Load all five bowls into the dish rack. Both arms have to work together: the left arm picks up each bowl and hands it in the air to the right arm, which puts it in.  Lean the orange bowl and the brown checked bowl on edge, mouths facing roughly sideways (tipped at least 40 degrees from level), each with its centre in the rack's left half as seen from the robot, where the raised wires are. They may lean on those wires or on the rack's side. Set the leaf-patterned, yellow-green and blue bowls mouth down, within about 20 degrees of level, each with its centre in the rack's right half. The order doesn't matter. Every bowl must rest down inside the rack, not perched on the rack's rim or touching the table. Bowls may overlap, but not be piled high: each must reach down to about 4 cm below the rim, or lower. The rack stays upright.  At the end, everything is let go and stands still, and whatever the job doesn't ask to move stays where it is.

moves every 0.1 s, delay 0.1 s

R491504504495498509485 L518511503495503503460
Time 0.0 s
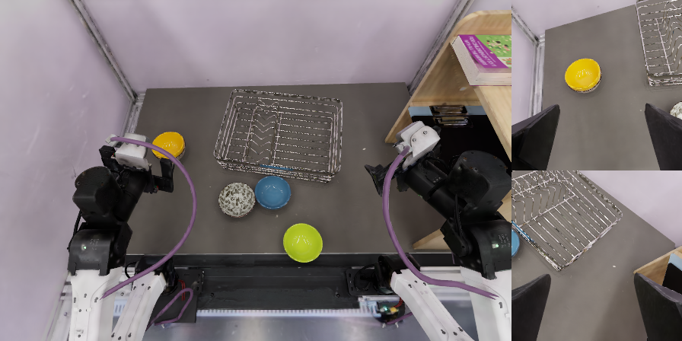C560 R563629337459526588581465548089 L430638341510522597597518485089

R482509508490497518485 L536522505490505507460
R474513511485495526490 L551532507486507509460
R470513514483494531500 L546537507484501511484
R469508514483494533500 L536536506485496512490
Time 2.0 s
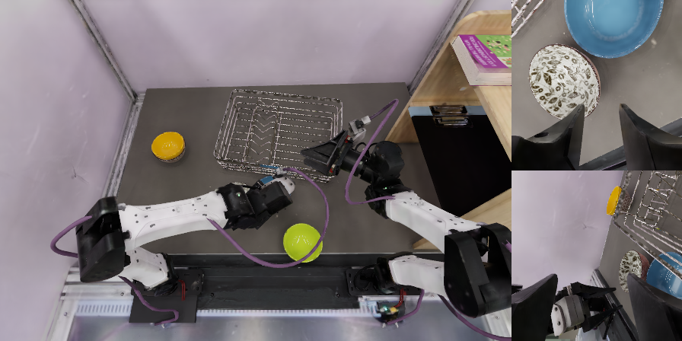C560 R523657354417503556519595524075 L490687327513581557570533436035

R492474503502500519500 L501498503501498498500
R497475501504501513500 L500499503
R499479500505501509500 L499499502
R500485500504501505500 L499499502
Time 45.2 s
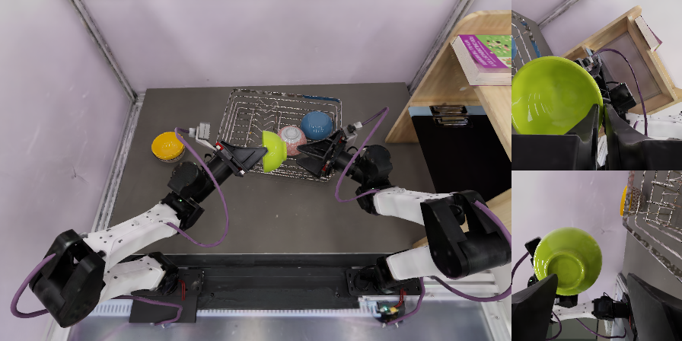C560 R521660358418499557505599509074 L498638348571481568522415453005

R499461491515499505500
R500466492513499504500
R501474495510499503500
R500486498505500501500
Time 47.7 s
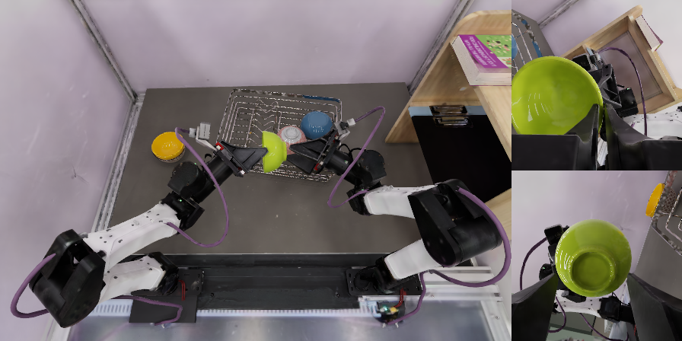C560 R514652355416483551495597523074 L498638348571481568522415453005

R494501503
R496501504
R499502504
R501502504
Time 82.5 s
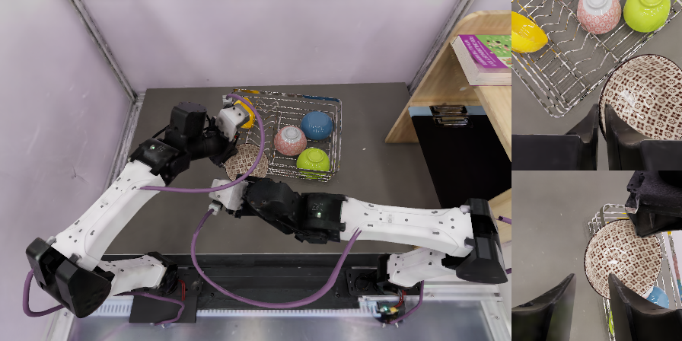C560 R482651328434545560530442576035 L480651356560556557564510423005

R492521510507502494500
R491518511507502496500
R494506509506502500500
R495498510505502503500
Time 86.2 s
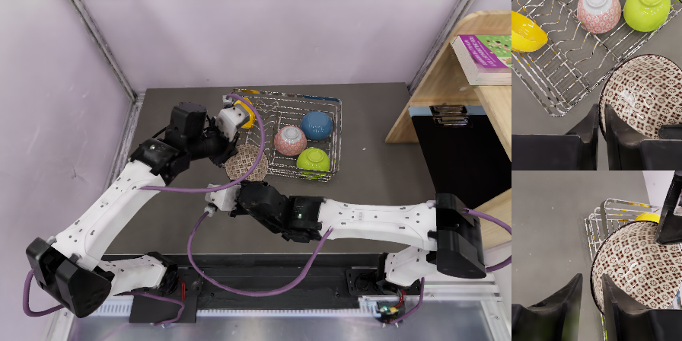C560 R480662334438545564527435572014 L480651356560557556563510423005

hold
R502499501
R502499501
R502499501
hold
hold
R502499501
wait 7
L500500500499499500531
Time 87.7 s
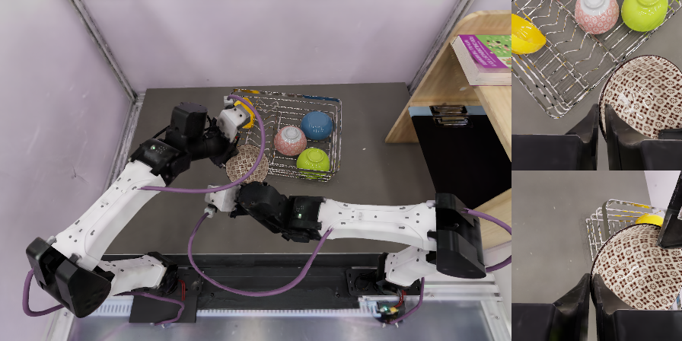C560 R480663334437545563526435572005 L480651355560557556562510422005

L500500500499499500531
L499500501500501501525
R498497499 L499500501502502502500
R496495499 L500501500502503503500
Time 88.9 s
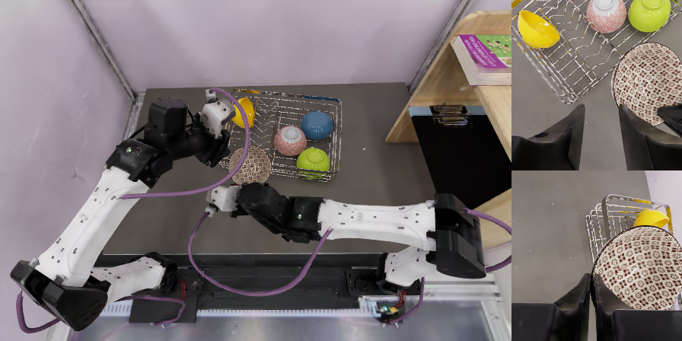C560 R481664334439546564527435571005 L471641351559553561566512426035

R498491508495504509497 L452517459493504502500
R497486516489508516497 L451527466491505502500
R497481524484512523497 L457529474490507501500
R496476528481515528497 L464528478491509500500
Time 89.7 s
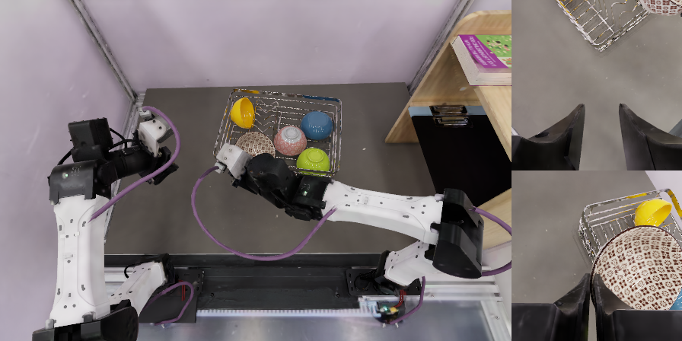C560 R481656346438540567556463574005 L441643342554556563569514428035

R490489524477514529497 L511506487496507496500
R489493524476513528497 L510505489496506496500
R489497524475513528497 L509505489496504496500
R489497524475513529497 L509505490496504496500
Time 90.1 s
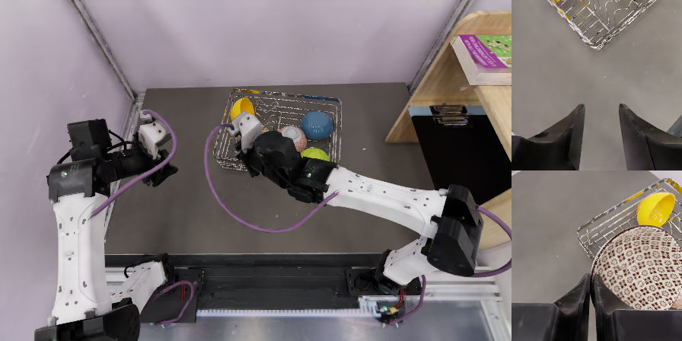C560 R481650354437536569572493569005 L441643341557556560565514426035

R489495525475513529497 L507505491496503496500
R489494525476513529497 L505504493497502497500
R489494526476513530497 L503504495498501498500
R489495526476513530497 L501504498
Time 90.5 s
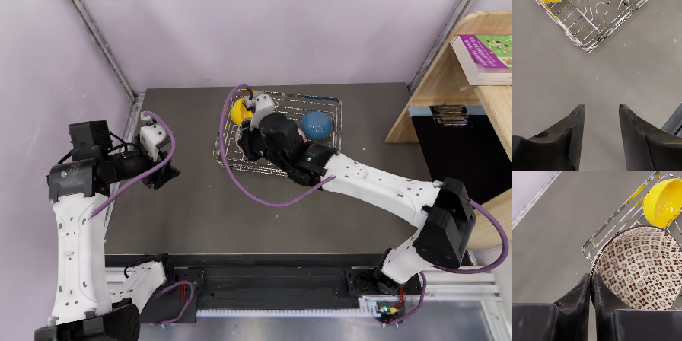C560 R481648363439535571579525556005 L443644339560556557563510423035

R489497527476513530497 L500503499
R488496529476514531497 L499502500
R488495529477514531497
R489495530477514532497
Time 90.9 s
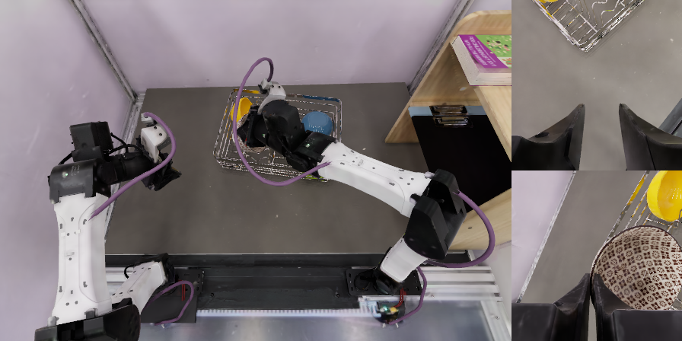C560 R480648371441535573576553536005 L444644338561556556563509423035

R489495531478514532497
R489495532478514533497
R488501529480512530497
R487506525483511528497
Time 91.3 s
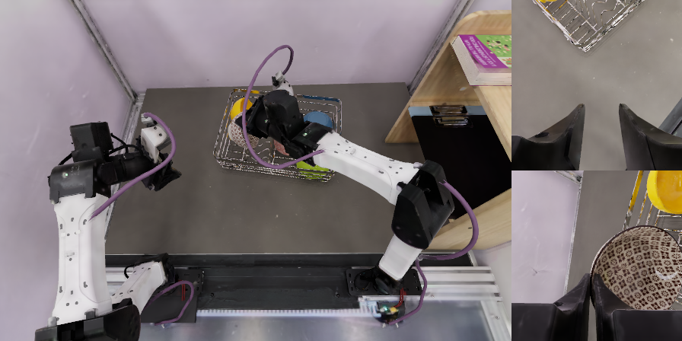C560 R480648380444535575565575513005 L444644338561556556563509423035

R487509517488507521497
R488511512492504516497
R490506507495502512497
R492504505497501509497
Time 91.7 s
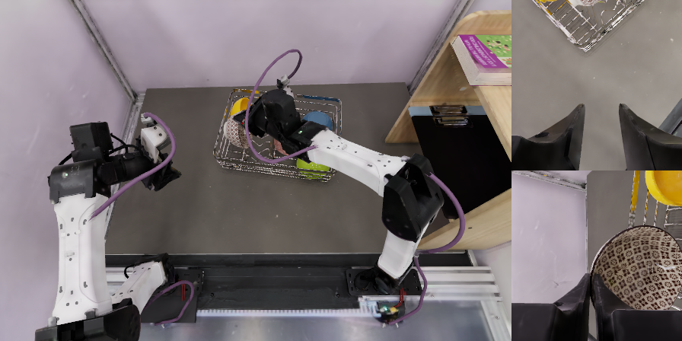C560 R478651384445535576554584500005 L444645338561556556563509423035

R494505504497501507497
R495508504497501505497
R495509503497500505497
R496510503496500504497
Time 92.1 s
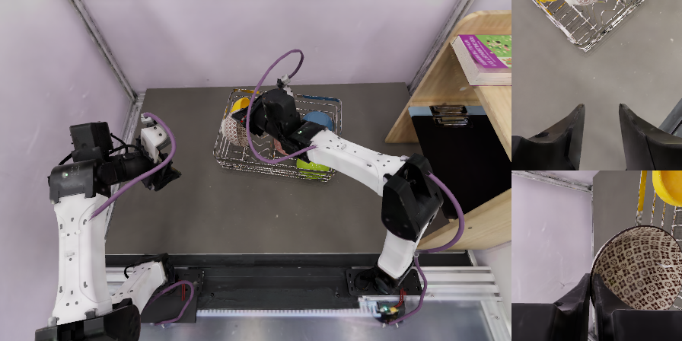C560 R477650384444533576551586500005 L444645338561556556563509423035

R496510502497500504497
R498509501497500502497
R499506500
hold
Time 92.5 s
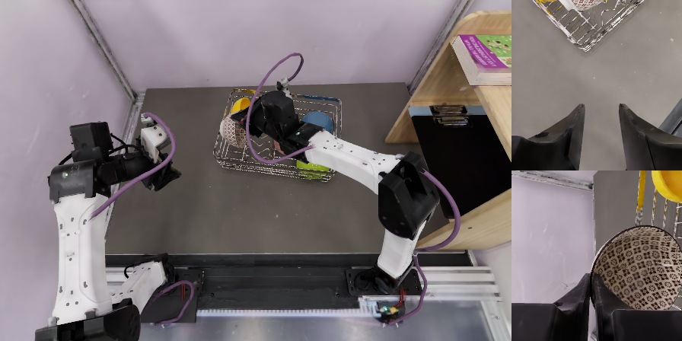C560 R476652385443533575548588498005 L444644338561556556563509423035

hold
R501498500
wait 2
R498513505495500501497
R495527510489499502497
R494534512487499503497
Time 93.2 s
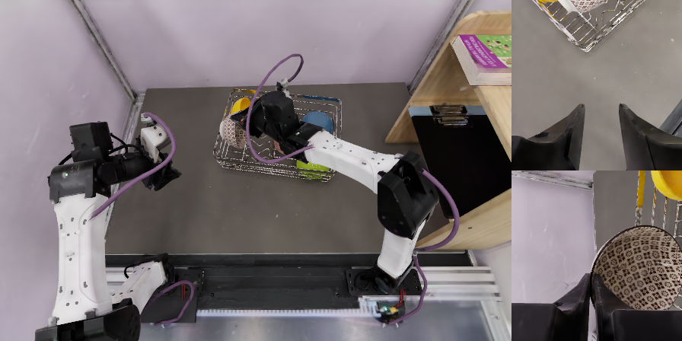C560 R476653385443534574547588496005 L443644339561556557563509423035

R493538510489499502497
R492531504494499502497
R493521501
R494517501
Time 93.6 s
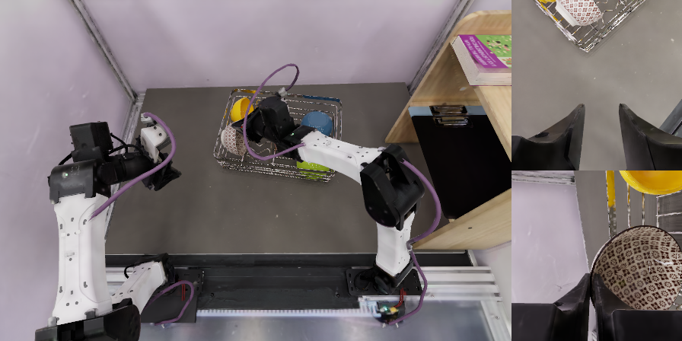C560 R475666388443541571546588486005 L443644339561556557563509423035

R495517500
R495517500
R496517499
R496517499
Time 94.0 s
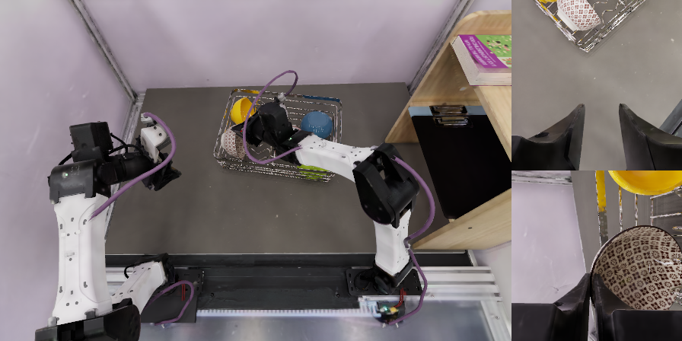C560 R474671389442541571546588487005 L443644339561556557563509423035

R497517499
R496517499
R497512499
R497507498
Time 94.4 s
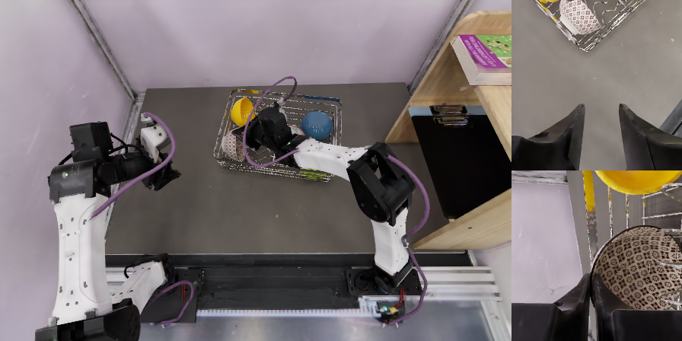C560 R474676389442541571546588487005 L443644339561556557563509423035

R497502498500500500527
R497500498500500500527
R498502498500500500522
R500508496498499497500
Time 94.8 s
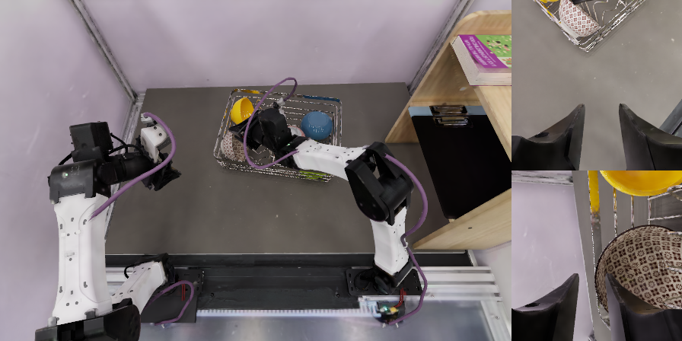C560 R473675390441537572543590489030 L443644339561556557563509423035

R501512495497499496500
R501512495496499496500
R502512495496500496500
R515505495497500496500
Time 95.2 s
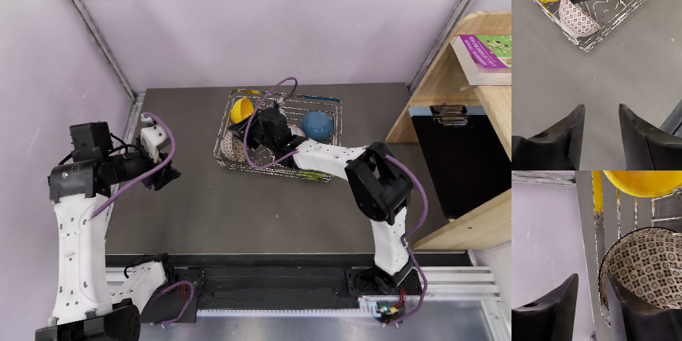C560 R473675390441537572542590489031 L443644339561556557563509423035

R526496494498500497500
R535482488
R541464485
R541449480
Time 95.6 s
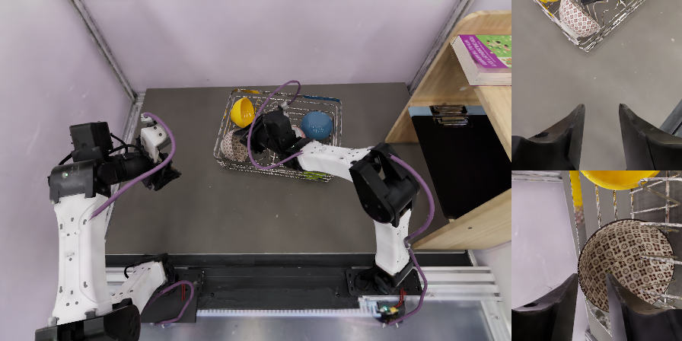C560 R479677387442543570545588484031 L443644339561556557563509423035

R537445474503499501500
R533450468
R533457466
R525476476499499497500
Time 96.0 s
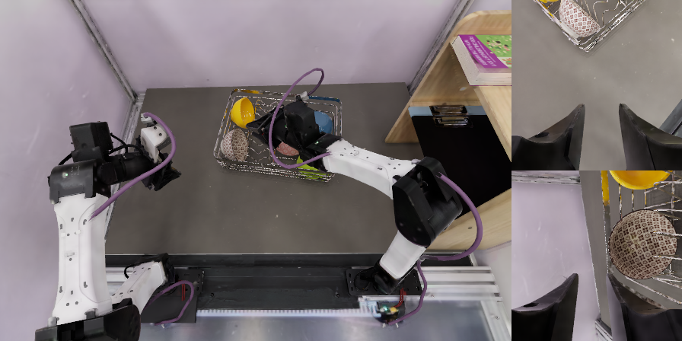C560 R489659380441538571542590487031 L443644339561556557563509423035

R517493486498499496500
R509507495498499496500
R506514498497499495500
R505511499499499496500
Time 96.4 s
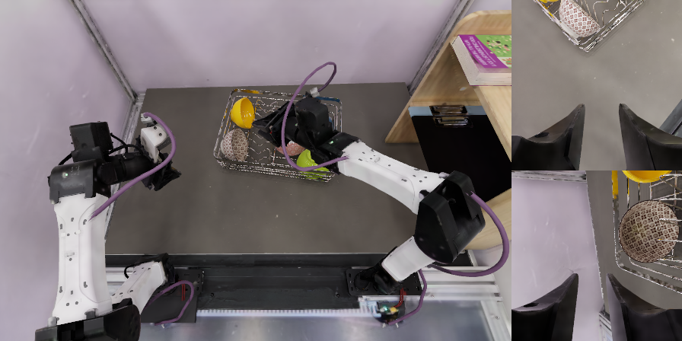C560 R493652376441538571542590487031 L443644339561556557563509423035

R505509500499500497500
R504507500
R502505500
hold
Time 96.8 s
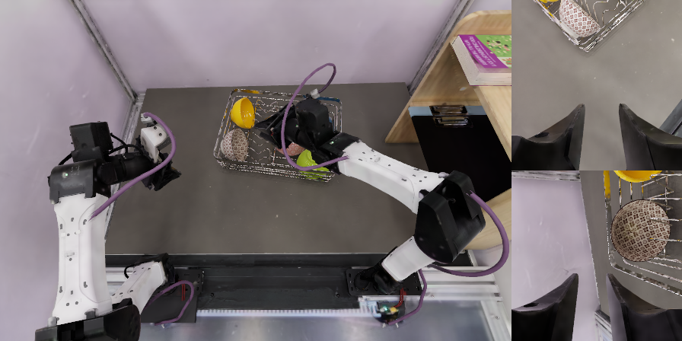C560 R494655375441540570544589486031 L443644339561556557563509423035

hold
hold
hold
hold
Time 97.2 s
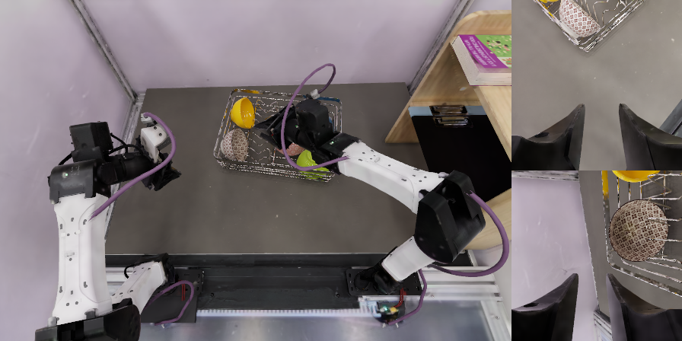C560 R494655375441541570545588486031 L443644339561556557563509423035

hold
hold
hold
hold
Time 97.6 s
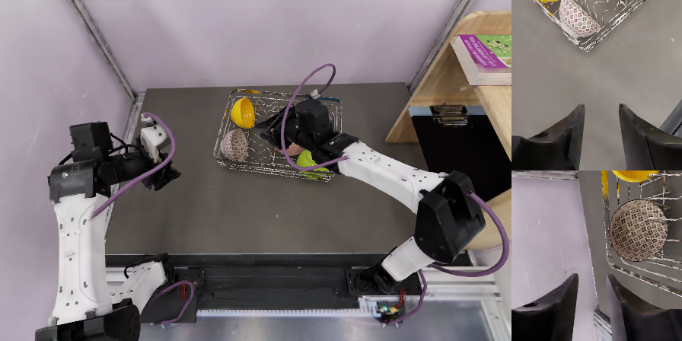C560 R494655375441541570545588486031 L443644339561556557563509423035

hold
hold
hold
hold
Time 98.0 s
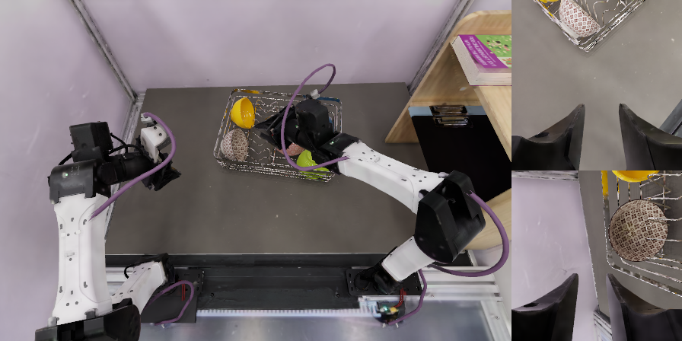C560 R494655375441541570545588486031 L443644339561556557563509423035

hold
hold
hold
hold
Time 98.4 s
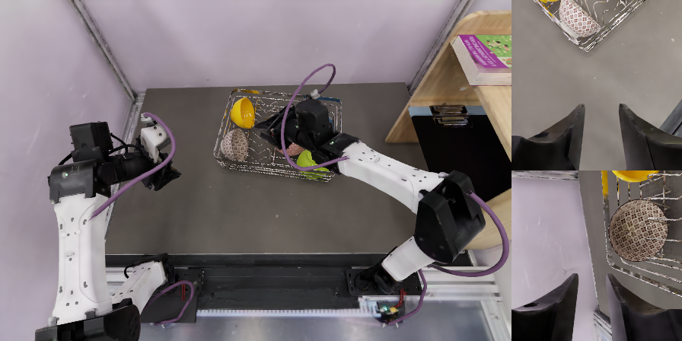C560 R494655375441541570545588486031 L443644339561556557563509423035

done
